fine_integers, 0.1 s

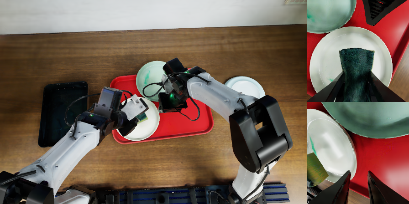R 317 -22 58, -8 36 -93, 16 -91 -37, 27. L 281 90 81, 28 -43 -86, -82 -57 2, 33. Camera 66 24 790, 36 -1 -93, -4 -100 -1
31662,-2159,5820,-27513,-2412,741,2724,28068,9025,8112,24805,-12917,6780,3325

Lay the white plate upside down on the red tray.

31509,-1194,4426,-27538,-2438,669,2478,28062,9020,8135,24816,-12909,6763,2214
